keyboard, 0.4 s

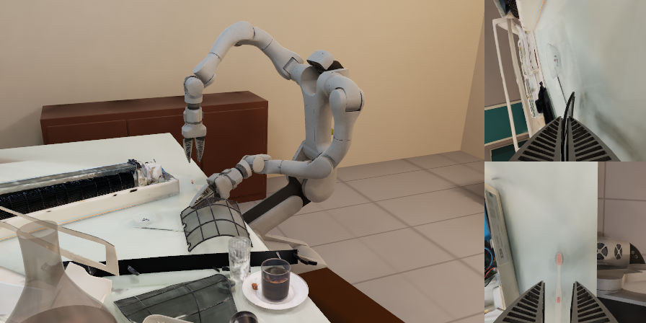R -214 675 1881, -4 99 10, 93 0 36, 35. L -187 759 1579, -69 27 -68, 30 95 7, 5. Camera 803, 0 34 94, 100 0 0

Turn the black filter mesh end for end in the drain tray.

L> a6 f1 s7 q4 x5
